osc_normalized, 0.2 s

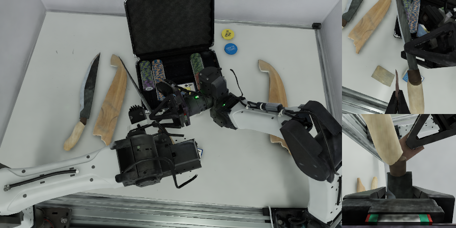R 260 49 170, -39 92 -8, 12 14 98, 41. L 181 52 203, 51 3 -86, 34 -93 17, 4. Camera -5 7 851, 38 0 -92, 1 -100 0

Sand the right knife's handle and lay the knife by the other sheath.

[0.022, -0.213, -0.001, -0.232, -0.054, -0.256, 0.43, -0.026, 0.022, 0.029, 0.000, 0.000, 0.000, 1.00]
